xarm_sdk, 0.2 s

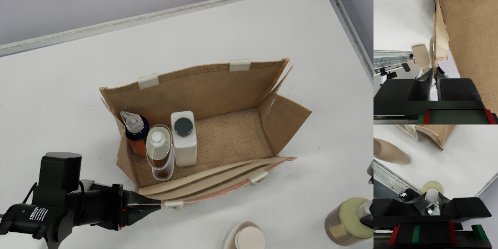R 146 -323 174, 45 39 -80, 60 -80 -5, 34. L 263 52 130, 0 -73 -69, 91 -28 30, 5. Camera 163 4 818, 33 -8 -94, -25 -97 -1
right.set_servo_cartesian([146.2, -322.9, 174.4, -176.2, -36.6, 34.7])
right.set_gripper_position(326)
left.set_servo_cartesian([263.4, 52.4, 130.1, 156.7, 41.5, 57.4])
left.set_gripper_position(44)

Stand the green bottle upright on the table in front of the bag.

right.set_servo_cartesian([152.7, -318.9, 172.6, -178.5, -40.2, 36.7])
right.set_gripper_position(0)
left.set_servo_cartesian([270.3, 56.9, 107.8, 160.5, 38.5, 62.2])
left.set_gripper_position(6)
